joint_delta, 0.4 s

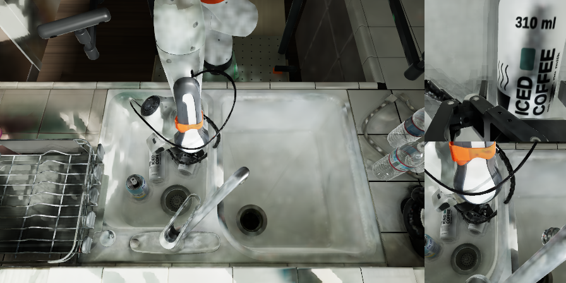R joints -19 18 6 -153 64 163 -63, 352 -82 -183, 8 26 -96, 23 93 27, 80. Camera 736 23 839, -41 -2 -91, -5 100 0

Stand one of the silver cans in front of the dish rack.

R493496504496502501498478
